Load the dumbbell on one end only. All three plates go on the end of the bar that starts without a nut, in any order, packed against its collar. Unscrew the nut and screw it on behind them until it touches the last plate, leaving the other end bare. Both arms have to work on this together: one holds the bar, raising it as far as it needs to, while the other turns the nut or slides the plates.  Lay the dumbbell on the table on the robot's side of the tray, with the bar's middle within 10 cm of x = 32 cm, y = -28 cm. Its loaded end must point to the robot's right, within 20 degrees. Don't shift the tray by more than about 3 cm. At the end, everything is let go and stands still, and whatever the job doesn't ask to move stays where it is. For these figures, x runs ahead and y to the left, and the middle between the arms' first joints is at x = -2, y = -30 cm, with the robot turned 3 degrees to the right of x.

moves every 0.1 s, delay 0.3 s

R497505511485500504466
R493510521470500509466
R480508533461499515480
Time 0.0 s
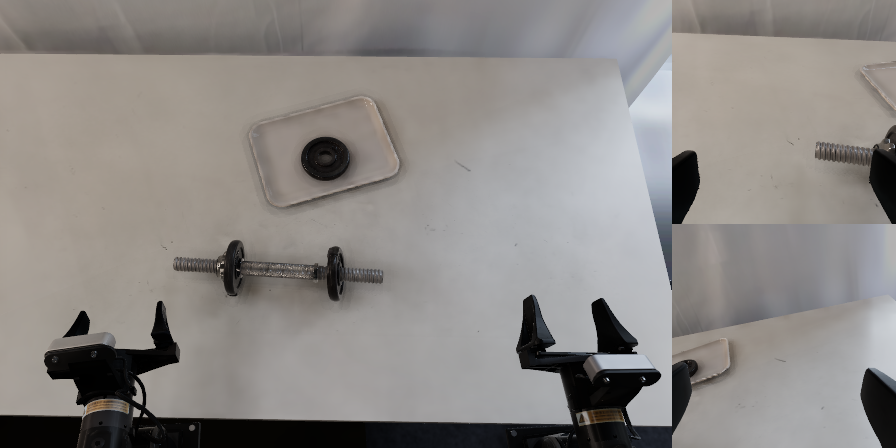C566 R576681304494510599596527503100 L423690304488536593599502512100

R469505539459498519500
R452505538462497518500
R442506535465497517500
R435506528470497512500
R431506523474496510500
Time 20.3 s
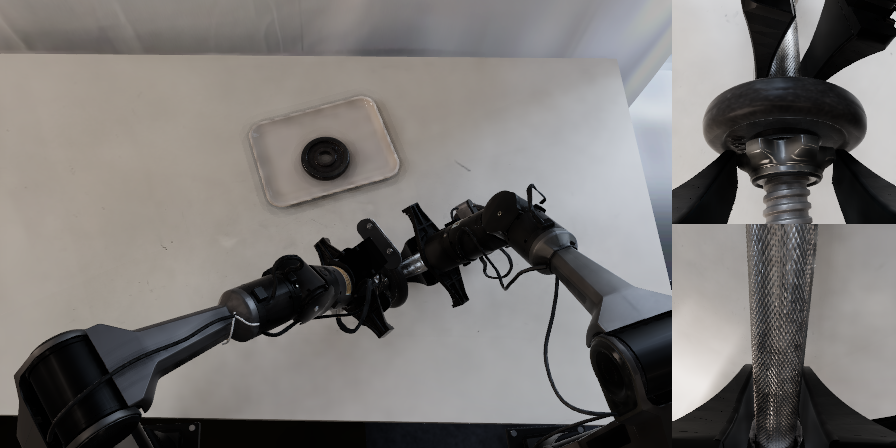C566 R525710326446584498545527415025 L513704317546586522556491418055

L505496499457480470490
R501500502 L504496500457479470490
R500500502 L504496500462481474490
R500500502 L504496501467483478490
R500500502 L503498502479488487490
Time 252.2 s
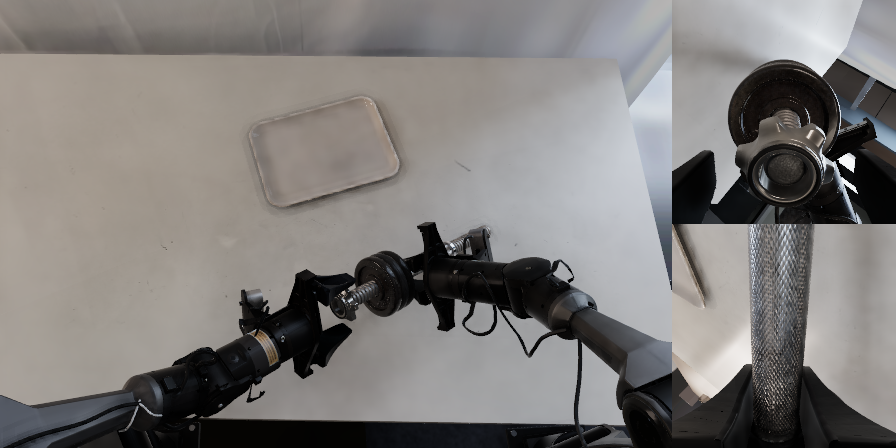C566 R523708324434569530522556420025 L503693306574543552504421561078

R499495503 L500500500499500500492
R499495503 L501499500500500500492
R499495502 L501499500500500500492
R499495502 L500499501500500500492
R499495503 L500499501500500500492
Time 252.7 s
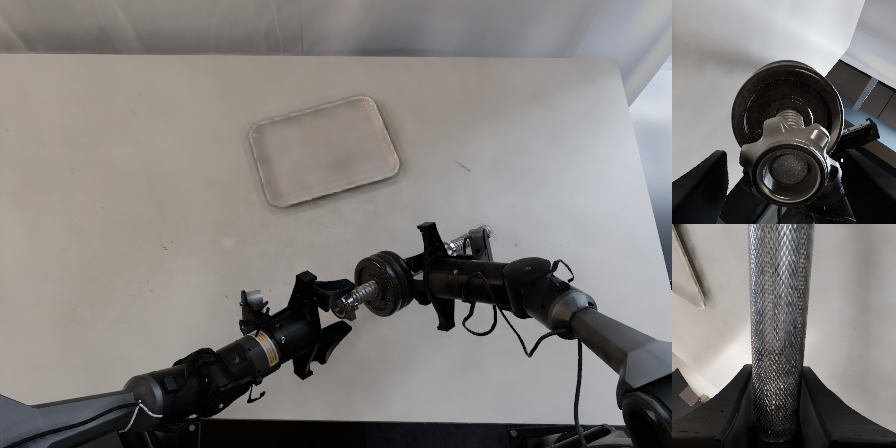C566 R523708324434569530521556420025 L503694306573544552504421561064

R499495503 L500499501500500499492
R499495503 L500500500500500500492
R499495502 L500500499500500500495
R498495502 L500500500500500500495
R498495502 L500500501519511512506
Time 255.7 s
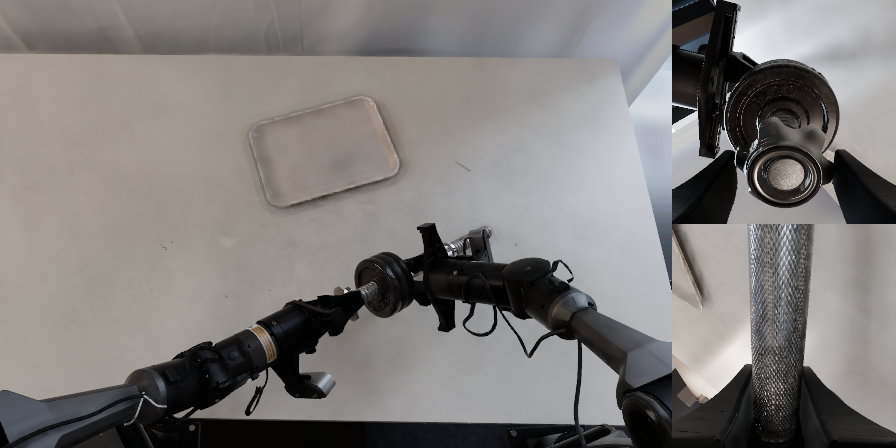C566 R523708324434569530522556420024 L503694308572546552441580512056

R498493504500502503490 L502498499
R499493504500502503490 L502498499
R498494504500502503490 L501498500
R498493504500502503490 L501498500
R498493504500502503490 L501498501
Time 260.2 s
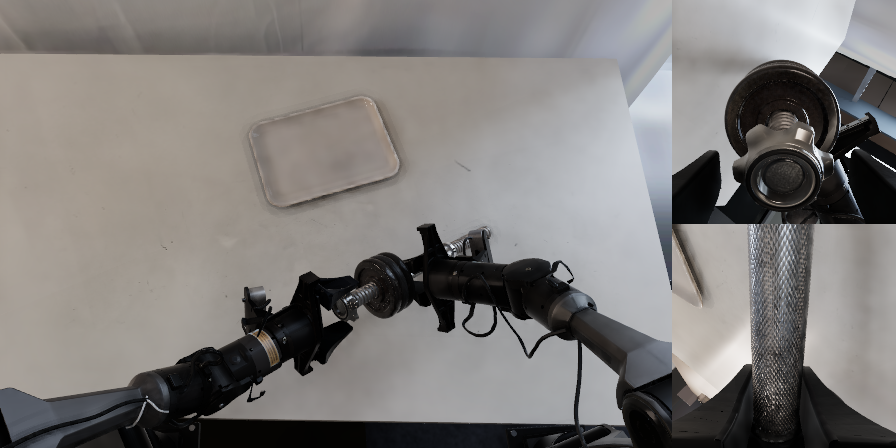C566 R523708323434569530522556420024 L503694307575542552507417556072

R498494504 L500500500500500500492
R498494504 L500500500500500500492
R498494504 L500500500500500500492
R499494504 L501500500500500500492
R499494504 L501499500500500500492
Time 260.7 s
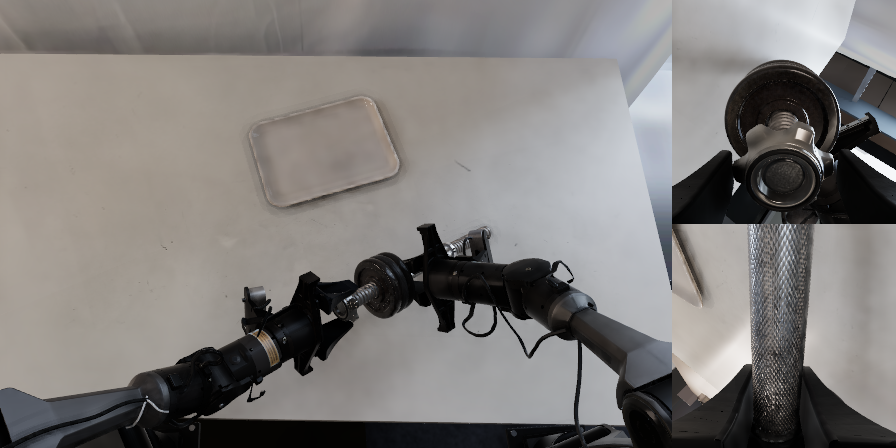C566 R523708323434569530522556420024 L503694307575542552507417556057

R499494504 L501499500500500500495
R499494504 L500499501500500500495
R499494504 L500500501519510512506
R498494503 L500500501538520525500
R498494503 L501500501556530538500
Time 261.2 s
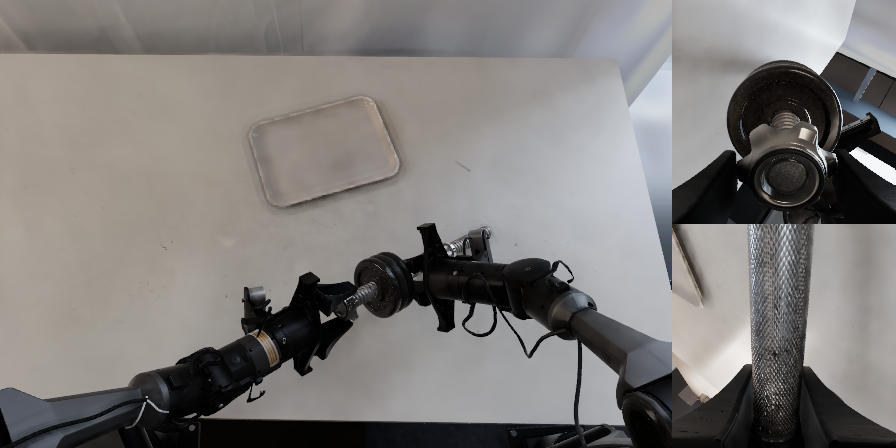C566 R523708323434569530522556420024 L503694307575542552508417556055

R499495503 L501500500565535545500
R499495504 L501500500569538548500
R499495503 L501499500571539549500
R499495503 L501499500571539549500
R499495503 L502498499571539549500
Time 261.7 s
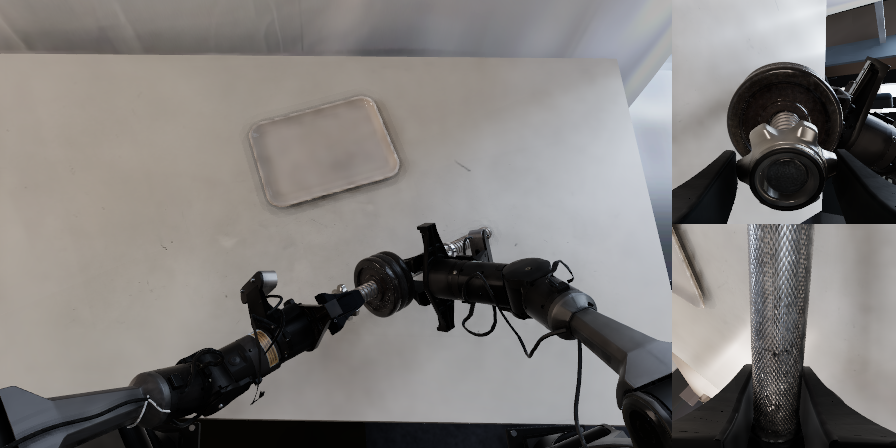C566 R523708324434569530521556420025 L503695308575542551557420482055

R499495503 L503498500567537546500
R499495503 L504498501564535543500
R499495504 L504498500564536543500
R499495504 L504498500567537545500
R499495504 L504498500569538547500
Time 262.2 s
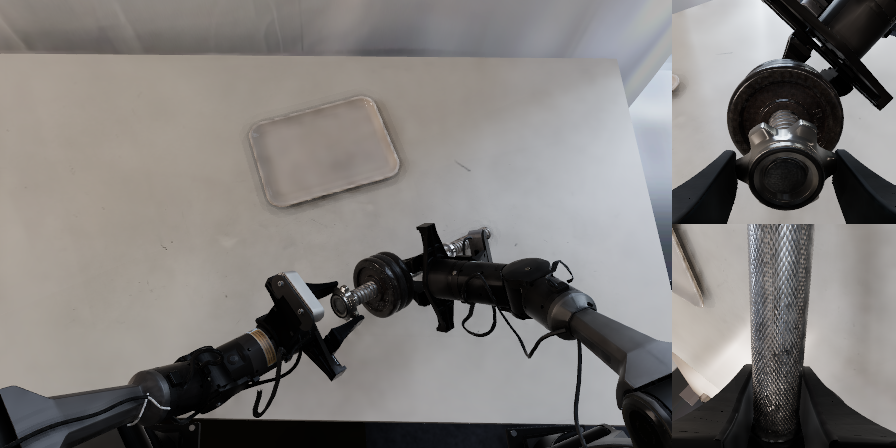C566 R522708323434569530521556420025 L502695308574545550548517414055

R499495504 L504498499570539548500
R499495504 L504498499570539549500
R500494504 L504498499570539549500
R500494504 L503499499547526534500
R499494504 L503499498524514518500
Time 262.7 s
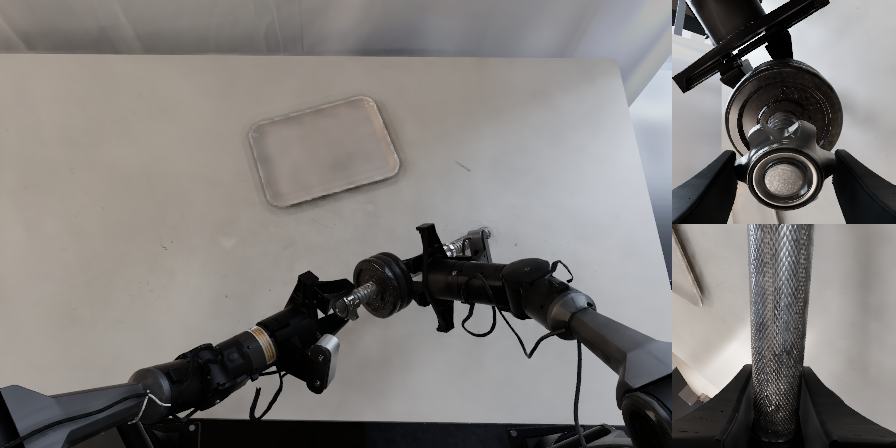C566 R522708323434569530522556420024 L503694308573545552469589466055

R499495504 L503499498507505505500
R499495504 L503500498
R499494504 L503499498
R499494504 L503499498
R499494504 L502499498
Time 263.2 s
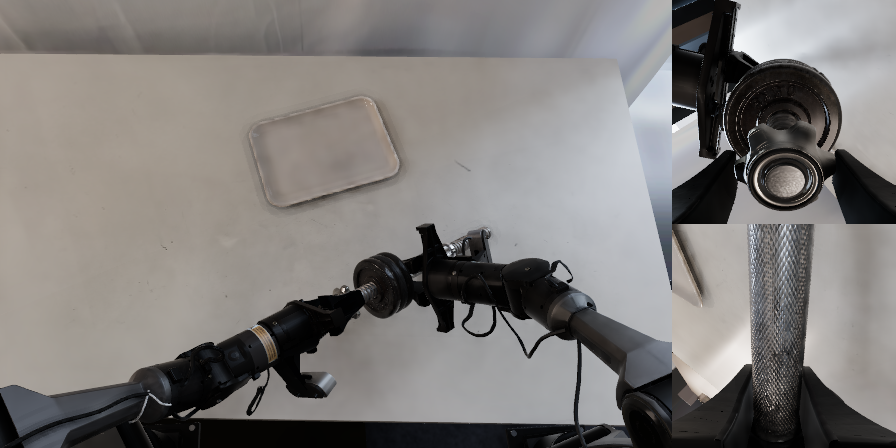C566 R522708323434569530522556420024 L503694308572544553441580513055

R499494504 L502500498
R499494504 L502500498
R499494504 L502499499
R499494504 L502499499
R499494504
R499494504
R499494504
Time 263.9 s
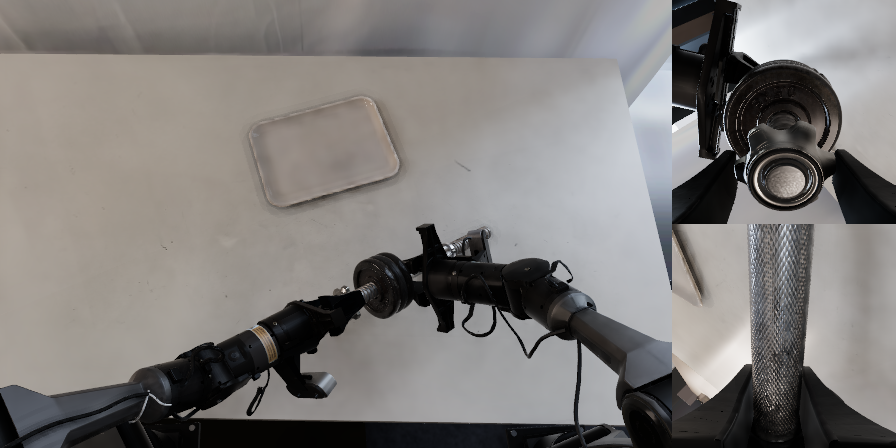C566 R522708323434569530522556420024 L503694308572545553442580512055

R499494504 L501500499501501500524
R499494504 L501501499501501500524
R499494504 L499501500476487483514
R499494504 L497501502450472465500
R499494504 L497501503431462452500
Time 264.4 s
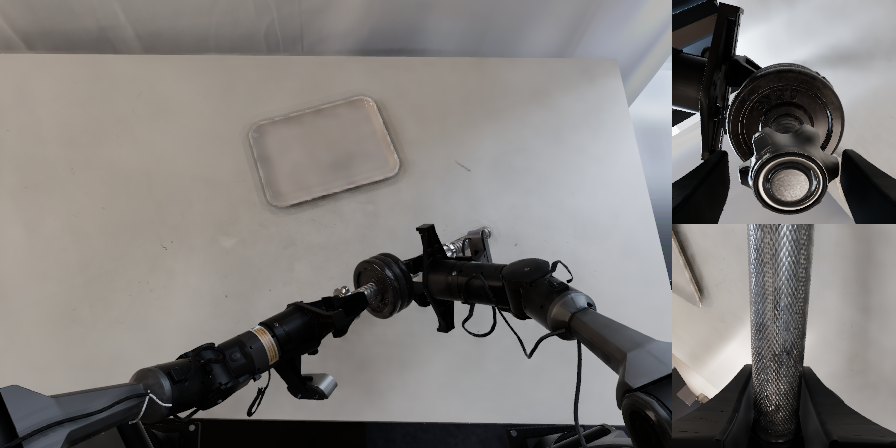C566 R522708323434569529522556420024 L504694307573544551442580514078

R499494504 L497501503424458448500
R499494504 L496502503423458447500
R499494504 L495503503423457447500
R499494504 L495503502423457446500
R499494504 L495504502422457446500
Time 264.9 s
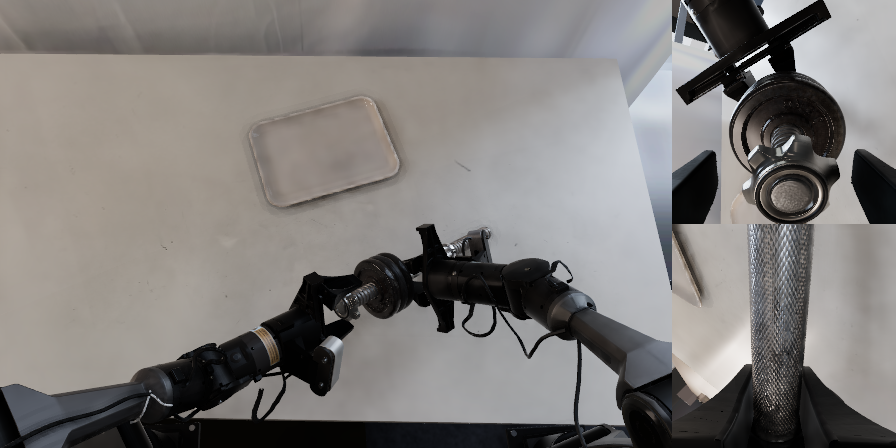C566 R522708323434569529522556420024 L505693307575545549504570429078

R499494504 L494505503421457446500
R499494504 L493505503421457447500
R499494504 L493505503422457447500
R499494504 L493505503422457447500
R499494504 L493505503422457447500
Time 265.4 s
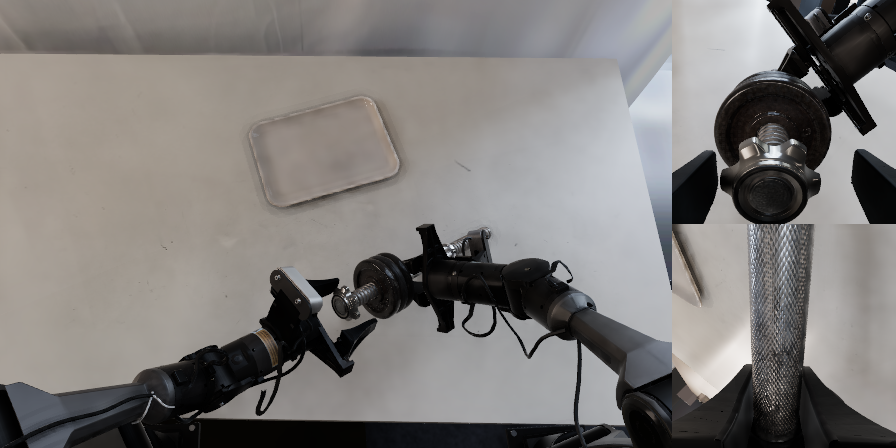C566 R522708323434569529522556420024 L505693307577541548563454438078

R499494504 L493505503422457448500
R499494504 L494504503447470465500
R499494504 L494504503471483482500
R499494504 L495502503491493495500
R499494504 L495502503498497499500
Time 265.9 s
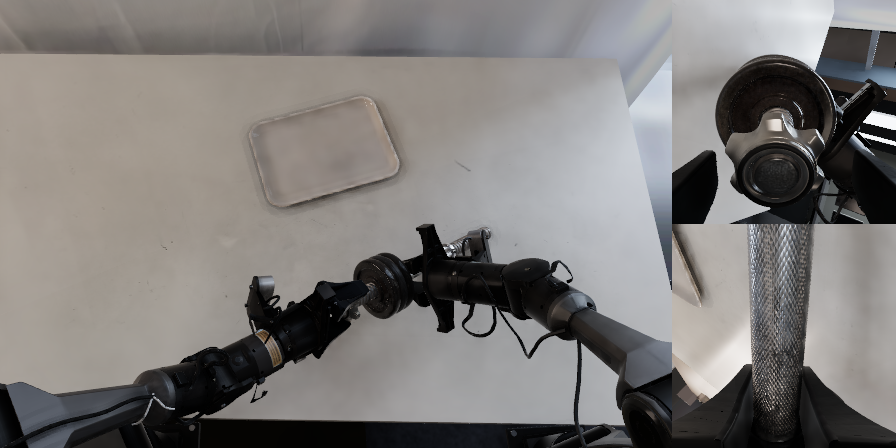C566 R522708323434569529522556420024 L505694307576540551514413548078

R499494504 L495502503
R499494504 L495502504
R499494504 L495501503
R499494505 L496501502
R499494504 L496502501
R499494504 L497501501
R499494504 L498500501
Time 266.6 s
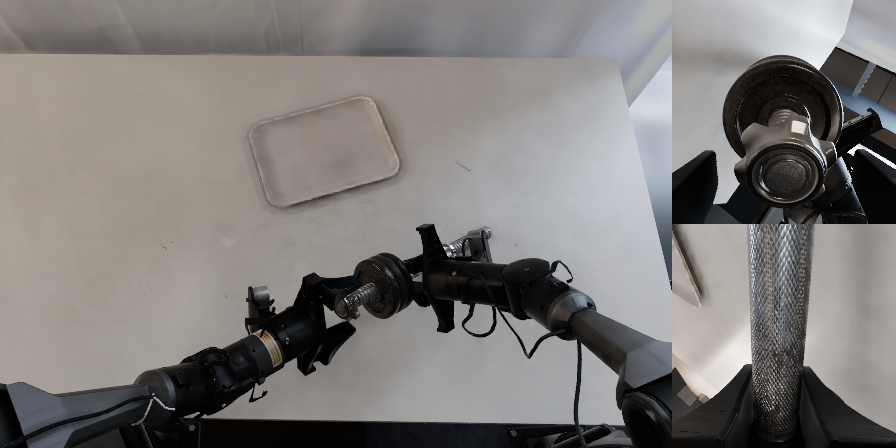C566 R522708323434569529522556420025 L505695307576540551507417555078

R499494504
R499494504
R499494504
R499494504
R499494504 L500500499500500500495
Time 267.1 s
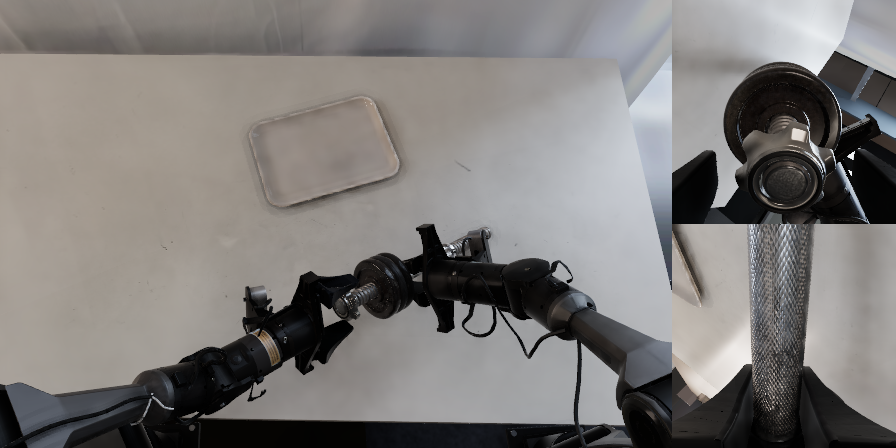C566 R522708323434569529522556420025 L504695308575541552507417555078

R499494504 L500500499500500500495
R499494504 L500500500500500500492
R499494504 L500500500500500500492
R499494504 L500500500500500500492
R499494504 L500500500500500500492
R499494504 L500500500500500500492
R499494504 L500501500500500500492
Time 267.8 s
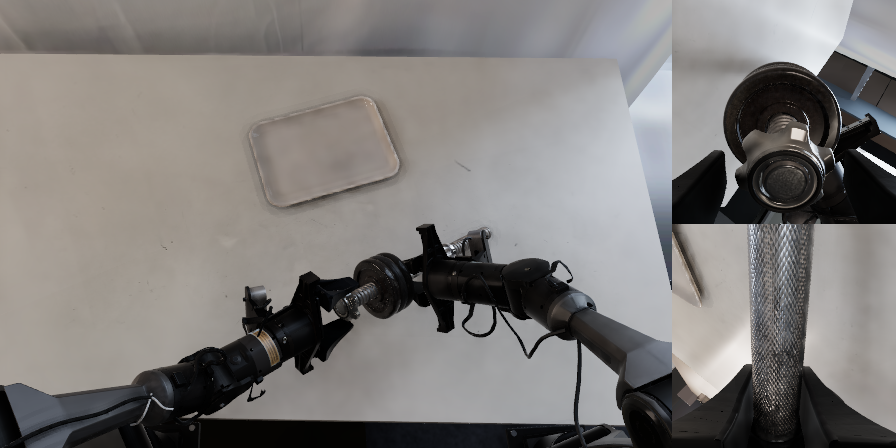C566 R522708323434569529522556420025 L504695308575540552507417555066

R499494504 L500500500500500500492
R499494504 L500500500500500500492
R499494504 L501500500500500500492
R499494504 L501500500500500500495
R499494504 L501500501500500500495
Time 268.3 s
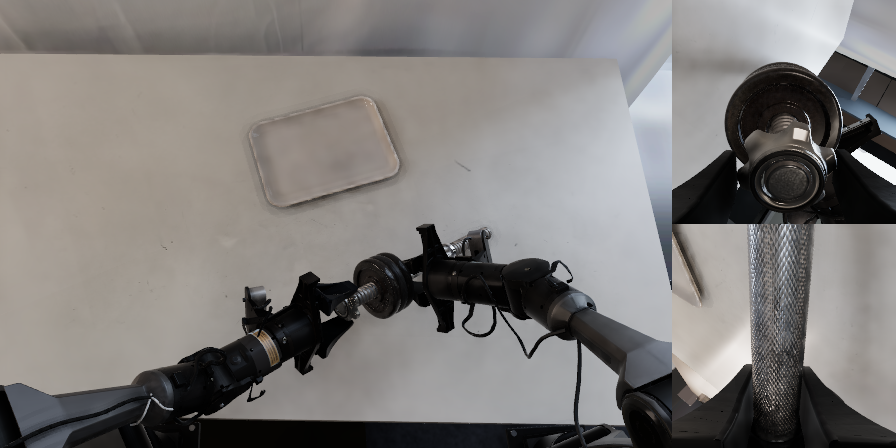C566 R522708323434569529522555420025 L504695307575541552507417555055

R499494504 L501499501519510513506
R499494504 L501499501537520526500
R499494504 L501499501556530539500
R499494504 L501499501565535545500
R499494504 L501499500570538548500
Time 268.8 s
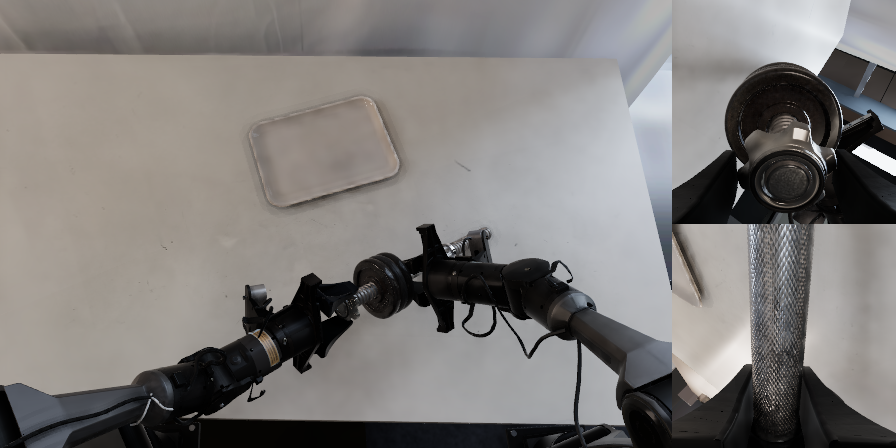C566 R522708323434569530522555420025 L503695308575541552520411540055

R499494504 L502499500571539549500
R500494504 L502498500572539549500
R500494505 L502499500572538549500
R500495505 L503499501568536546500
R500495505 L504499502564534543500
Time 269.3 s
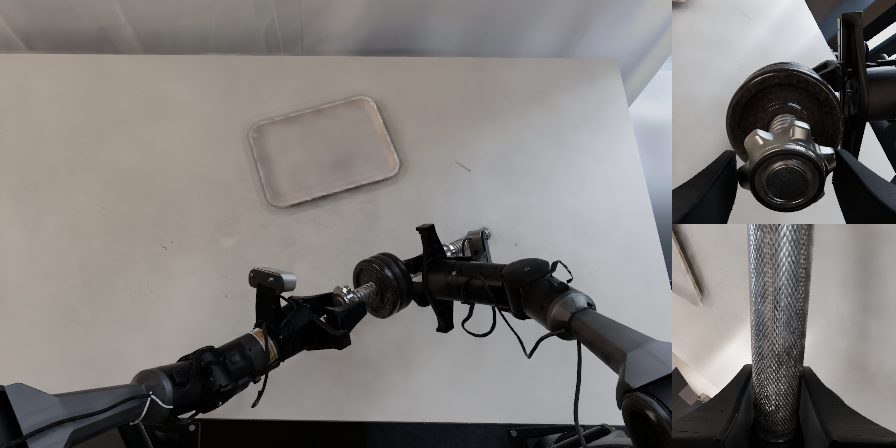C566 R522708323433569529522555420024 L503695308576543549565453441055

R500495505 L504499501564535543500
R500495505 L504498500567536545500
R500495505 L503498500570538548500
R500495505 L503499500571538549500
R500495505 L503499500570538549500
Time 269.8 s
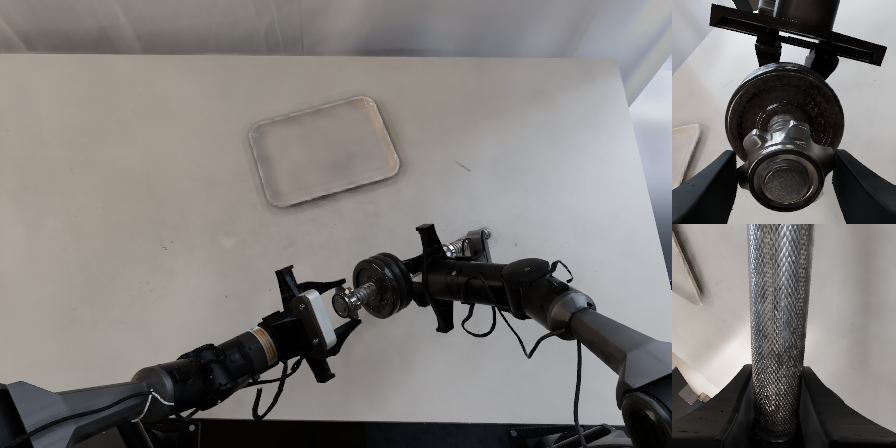C566 R522708323433569529522555420024 L503695308574545550519558420055

R500495505 L503499500570537549500
R500495505 L502499500547526533500
R501495505 L502499500525514517500
R501495505 L502499500507504505500
R500495505 L502499500
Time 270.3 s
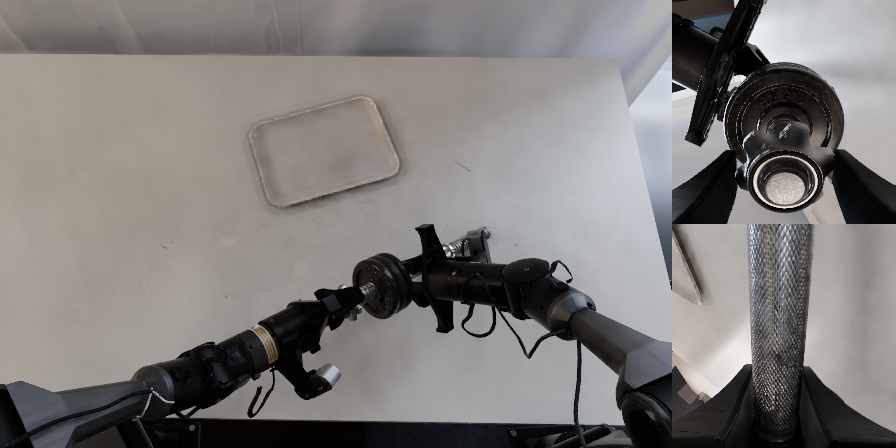C566 R522708323433569529522556420024 L504695308573544552448586501055

R500495505 L502499500
R501495505 L502499500
R501495505 L502499500
R500495505
R500495505
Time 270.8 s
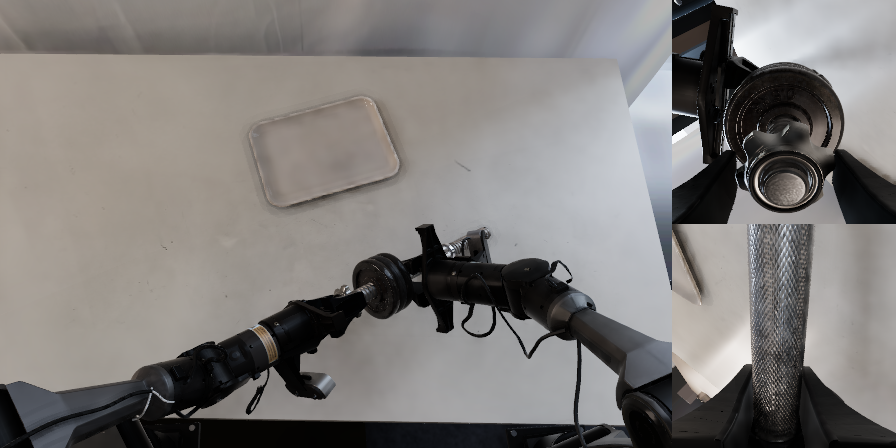C566 R522708323433569529522556420024 L504695308573544552441579517055

R500495505
R500495505
R500495505
R500494505
R500494505 L501500499500500500524
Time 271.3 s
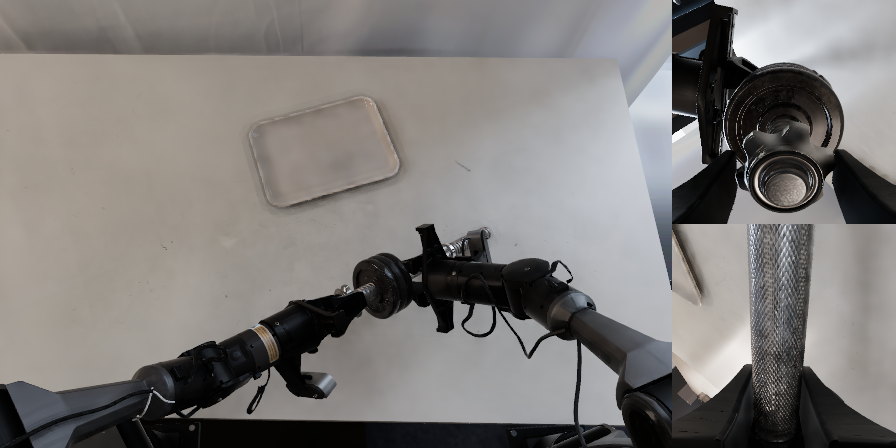C566 R522708323433569529522556420024 L504695308573544552441579516055

R500495505 L500501499500500500524
R500495505 L499501500475487483515
R500495505 L498503501450474466500
R500494505 L498503501431464453500
R500495505 L497502501424460448500
R500495505 L497504500422459447500
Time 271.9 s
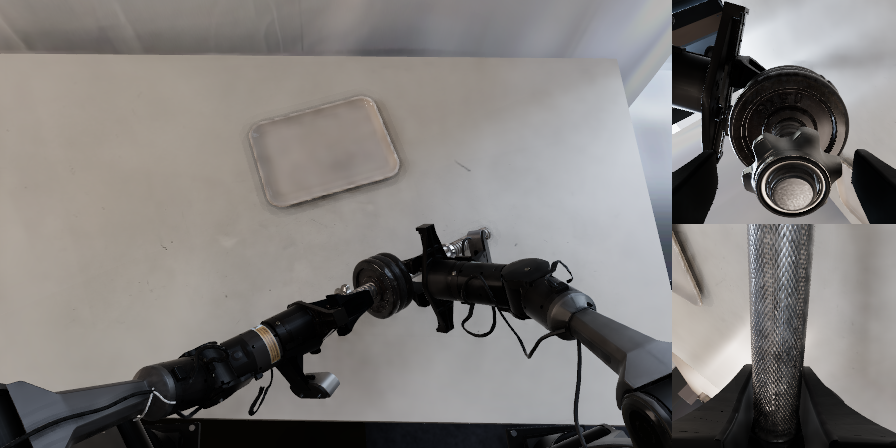C566 R522708323433569529522555420024 L505694308574544551452588493079

R500494505 L496505501422459447500
R500495505 L496505501422459447500
R500495505 L495506500421459447500
R500494505 L495507500421459447500
R500494505 L495507500421459448500
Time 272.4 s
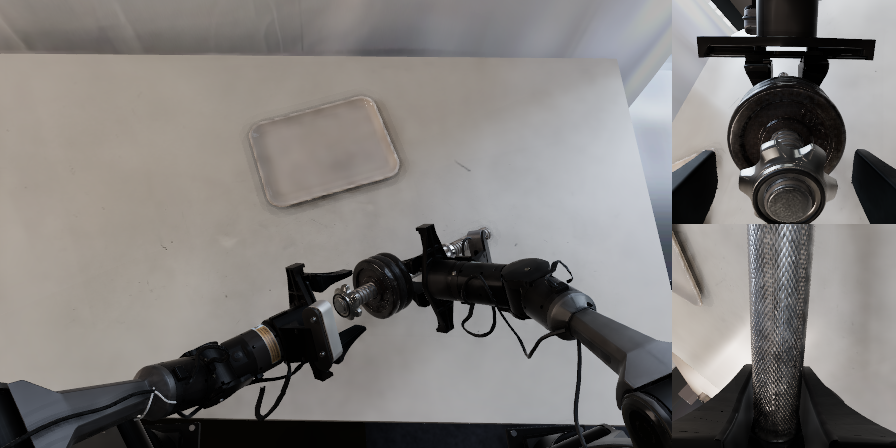C566 R522708323433569529522555420025 L505693308576542549538532413079

R500495505 L496506500422459448500
R500495505 L496507499422460448500
R500494505 L496507499422460448500
R500494505 L496506500422460448500
R500495505 L496506500447473466500
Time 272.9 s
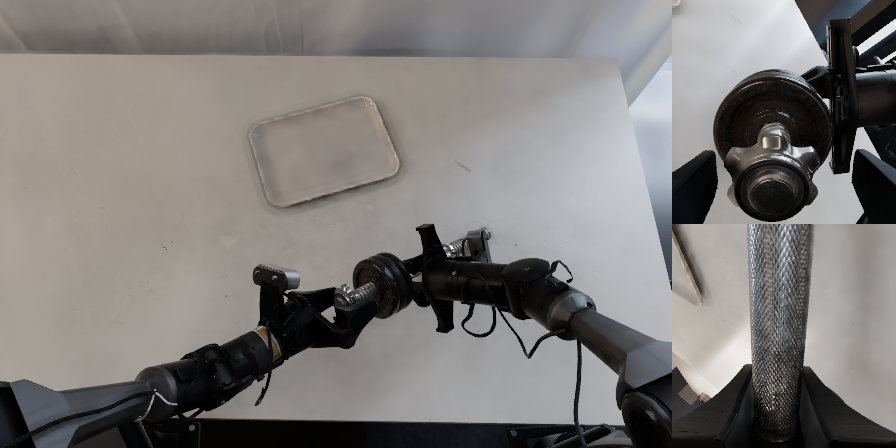C566 R522708323433569529522555420025 L505694308577539550554418481079

R500495505 L496506500472485483500
R500494505 L496505500492495496500
R500494505 L497504500
R500495505 L497504500
R500495505 L497504500
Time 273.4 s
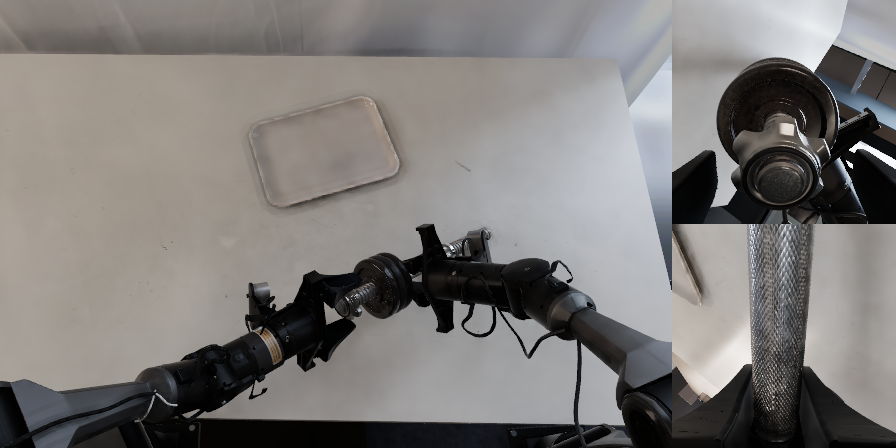C566 R522708323433569529522555420025 L505694308576539552507416553079

R500494505 L497504500
R500494505 L497504500
R500495505 L497503500
R500495505 L498502500
R500494505
R500494505
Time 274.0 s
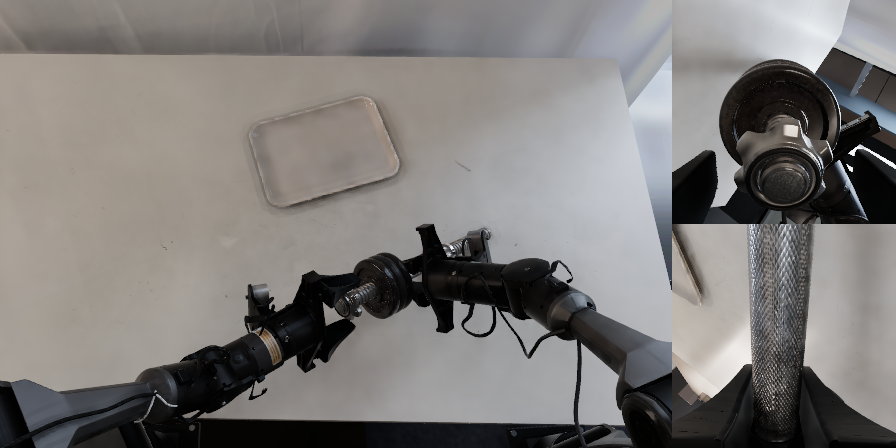C566 R522708323433569529522555420025 L504695308576540552507416553079

R500495505
R500495505 L500500500499500500495
R500494505 L500500500499500500495
R500494505 L500500500499500500492
R500495505 L500500500499500500492
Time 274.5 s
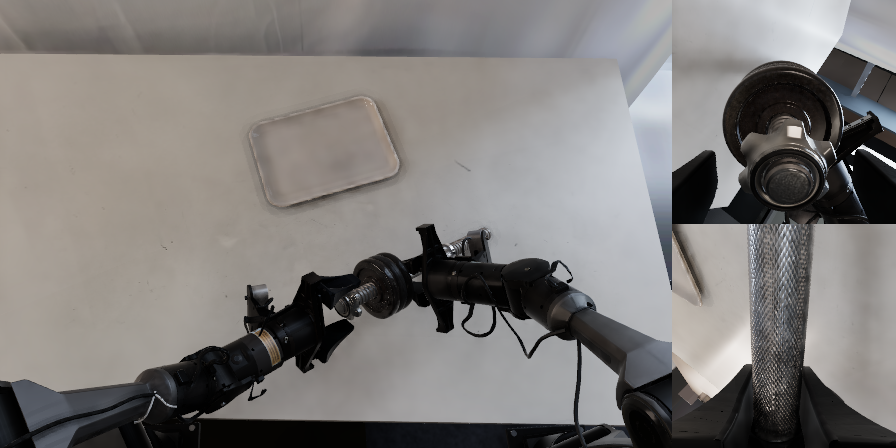C566 R522708323433569529522555420025 L504695308576540552508416553077

R500495505 L500500500500500500492
R500494505 L501500499500500501492
R500494505 L501500499500501501492
R500495505 L500500500500501501492
R500495505 L501499500500500500492
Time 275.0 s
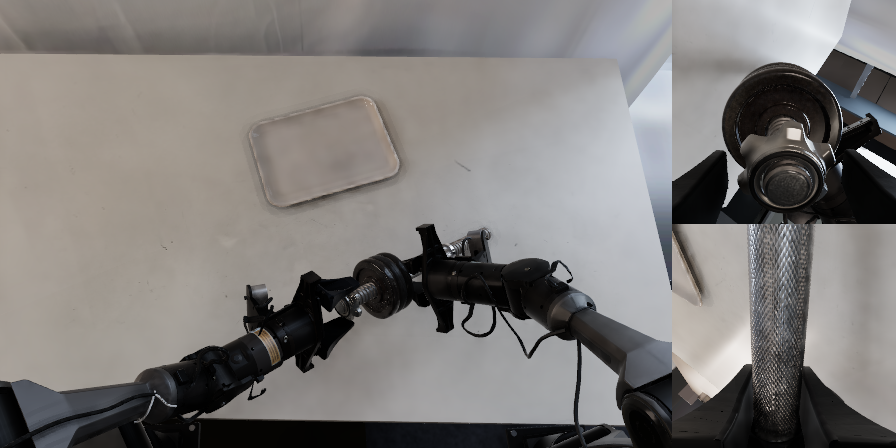C566 R522708323433569529522555420024 L504695308575540552507416554063

R500494505 L501498500500500499492
R500494505 L500499500500500500492
R500495505 L501499500500500500495
R500495505 L500499500500500500495
R500495505 L501499500519510513506
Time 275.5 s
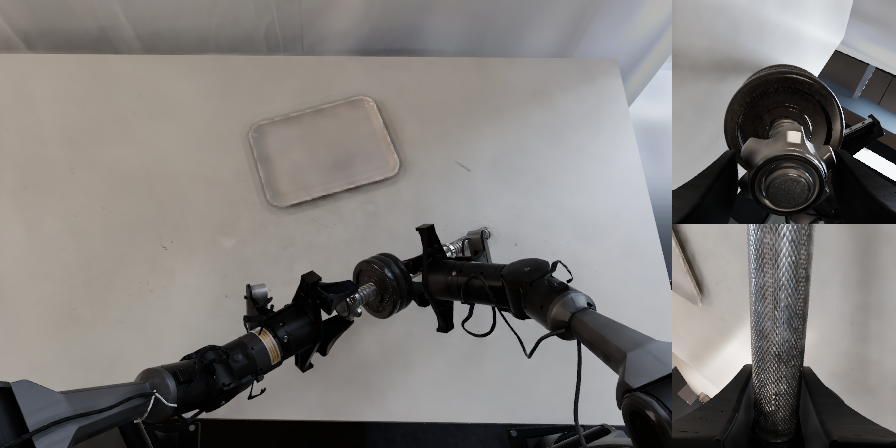C566 R522708323433569529522556420024 L504696308575541552508416554054

R500494505 L501499501538521526500
R500494505 L501498501557531539500
R500495505 L501499501566535545500
R500494505 L501499500571538548500
R500495505 L501499500572538548500
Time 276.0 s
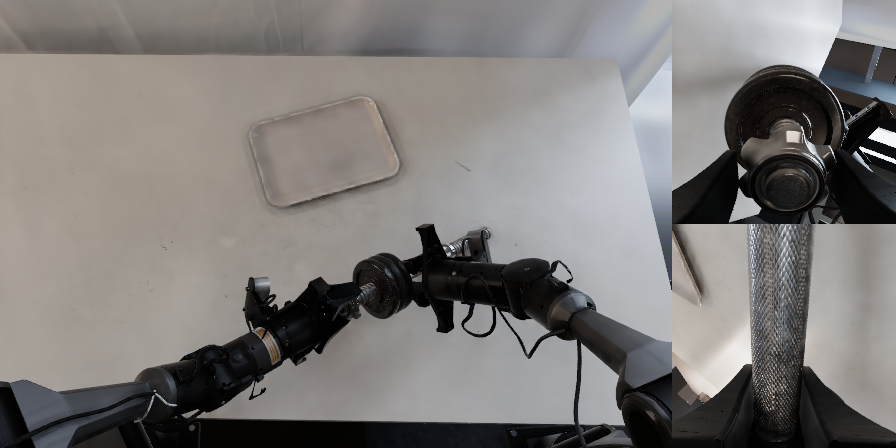C566 R522708323433569529522555420024 L504695308576541551534409523054

R500494505 L501499500572538548500
R500495505 L500499500572539548500
R501495505 L501500501568536546500
R501495505 L502500501564534543500
R501495506 L502500501565535544500
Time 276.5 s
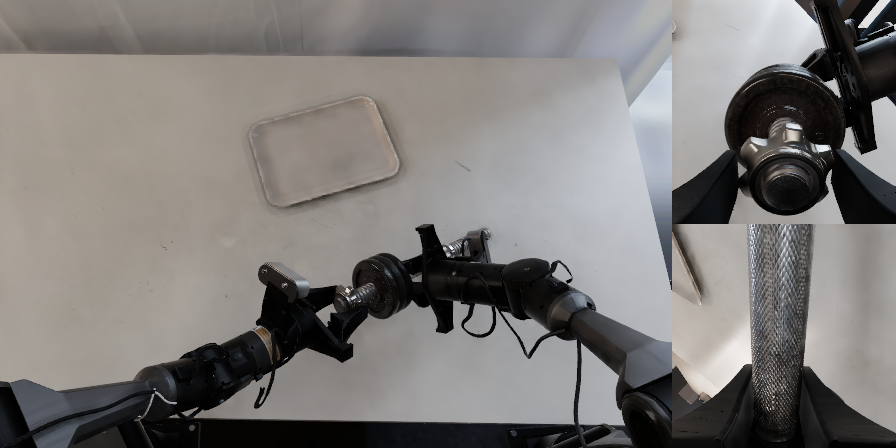C566 R522708323433568529522555419024 L504695309576544549562476425054

R501495506 L502500501568536545500
R501495506 L502500501570538547500
R501495506 L501500501571538548500
R501495506 L501499501571538548500
R501495506 L501500501572538549500
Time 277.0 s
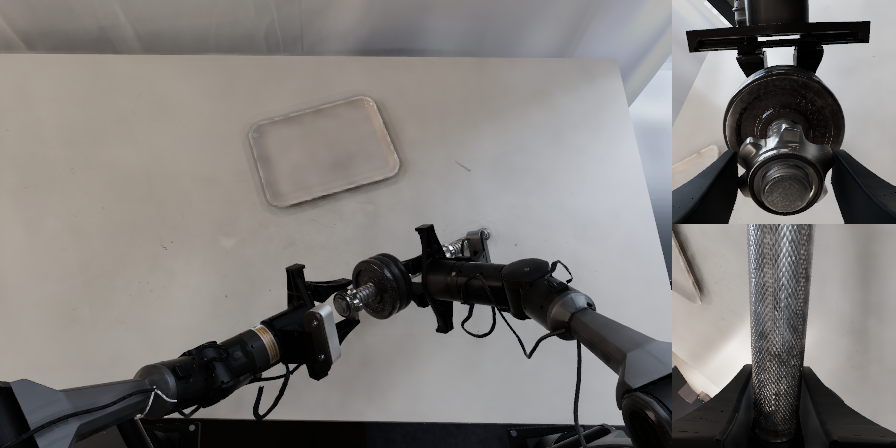C566 R522708323433568529522555420024 L504695309574545549499575433054

R501495506 L501499502549525533500
R501495506 L501499501525513517500
R501495506 L501499501507503504500
R501495506 L501499501
R501495506 L501498501
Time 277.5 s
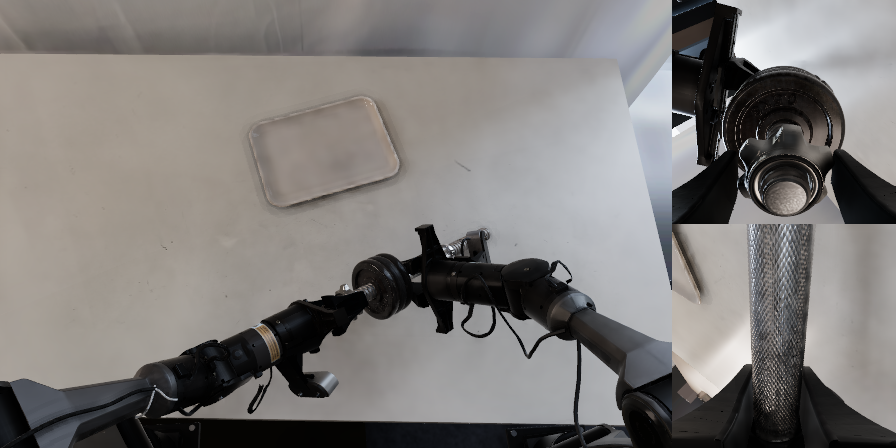C566 R522708323433568529522555420024 L505695308573545551440578518054

R501495506
R501495506
R501495506
R501495506
R501495506
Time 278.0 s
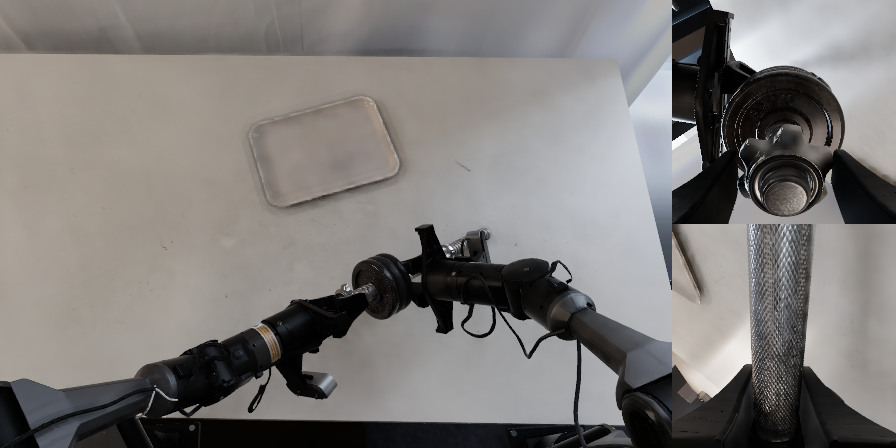C566 R522708323433568529522555420024 L505695308573545551439577519054

R501495506
R501495506
R501495506
R501495506 L500500500500500499525
R501495506 L500501500500500499526
R501495506 L500501500475487483516
R501495506 L499503500450474466500
R501495506 L498504499430465454500
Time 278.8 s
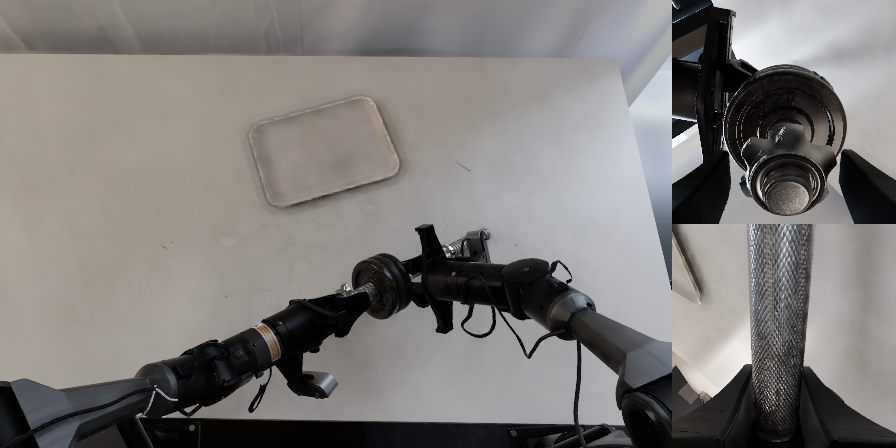C566 R522708323433568529522555419025 L505694309574543552441578519078

R501495506 L498505499424462449500
R501495506 L498506498422461448500
R501495506 L497506498421460448500
R501495506 L496507499421460448500
R501495506 L495508499421460449500
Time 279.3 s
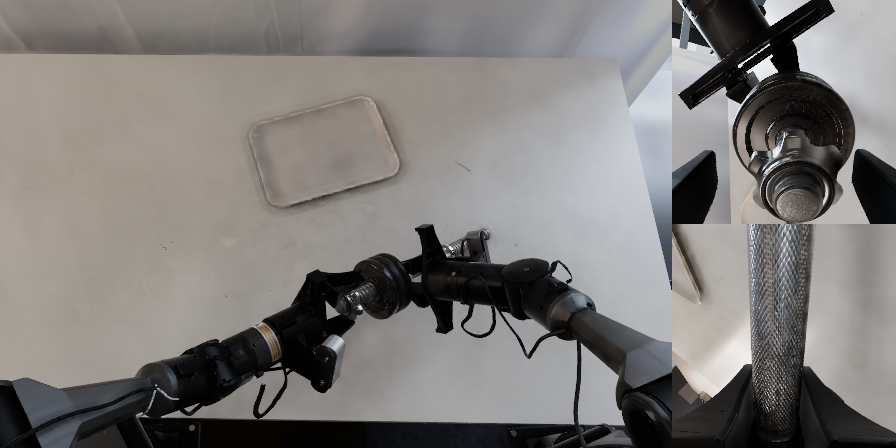C566 R522708323433568529522555419025 L506693309576543549502574433079

R501495506 L496508498421460448500
R501495506 L496509497421460448500
R501495506 L496508497421460448500
R501495506 L496508497421461449500
R501495506 L496508497421461449500
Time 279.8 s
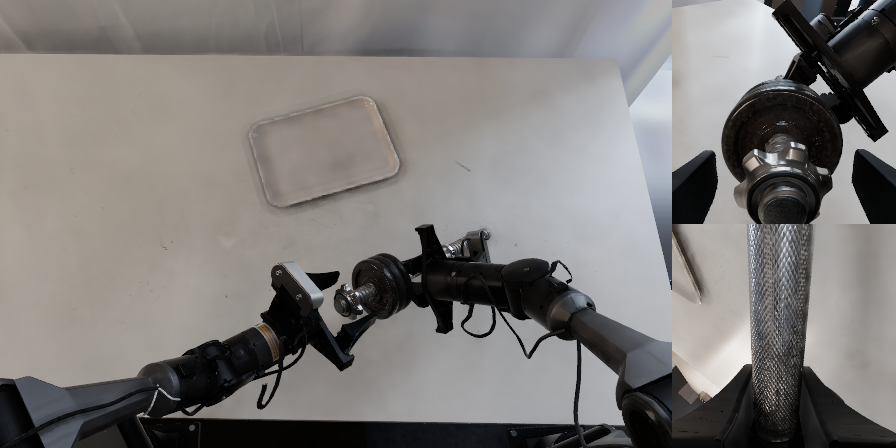C566 R522708323433568529522555419025 L505693310577540549564456436079

R501495506 L496508497421461449500
R501495506 L497508497447474466500
R501495506 L497506497472487484500
R501495506 L498505497491496497500
R501495506 L498505497
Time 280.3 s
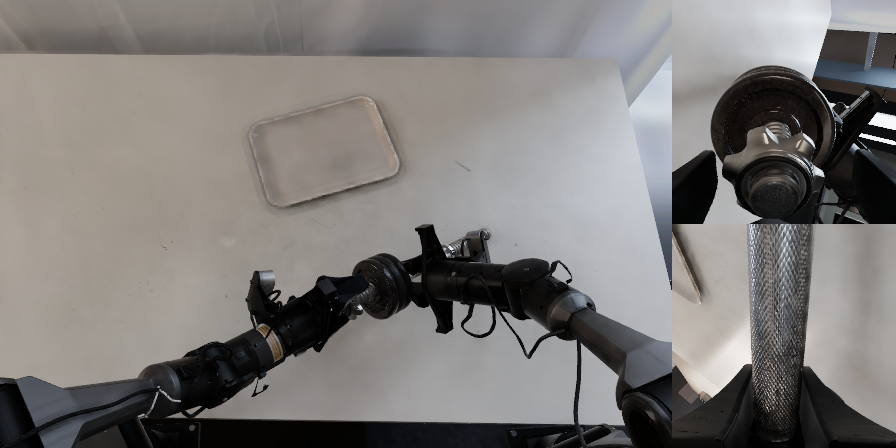C566 R522708323433568529522555419025 L505695309576539552514412546079

R501495506 L498505498
R501495506 L497504498
R501495506 L498504498
R501495506 L498503498
R501495506 L499502499
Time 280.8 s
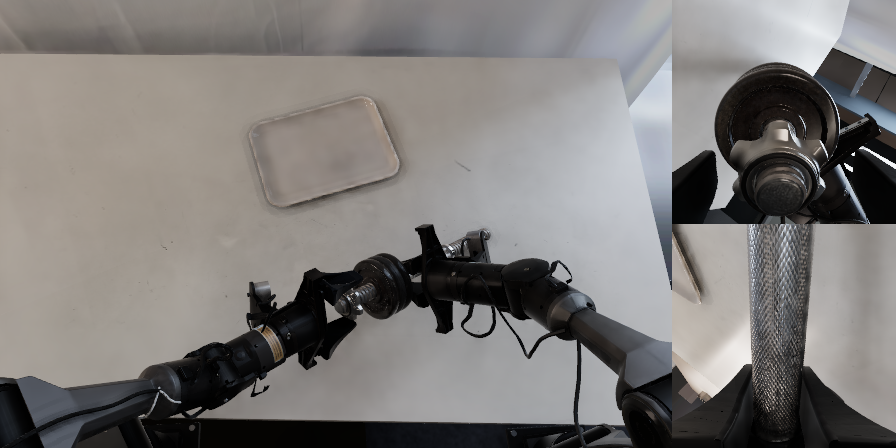C566 R522708323433568529522555419025 L505695309576540552508416553079

R501495506 L499501499
R501495506 L499501499
R501495506
R501495506
R501495506
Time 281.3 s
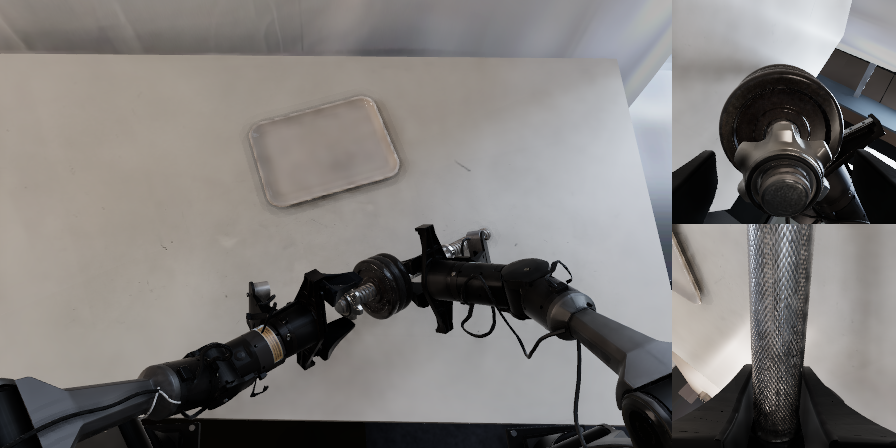C566 R522708323433568529522555419025 L505695309575541552509416553079

R501495506 L499501499500500500495
R501495506 L499501500500500500495
R501495506 L500500500500500500492
R501495506 L500499500500500499492
R501495506 L500499501500500499492
R501495506 L500499501500500499492
R501495506 L501499501500500499492
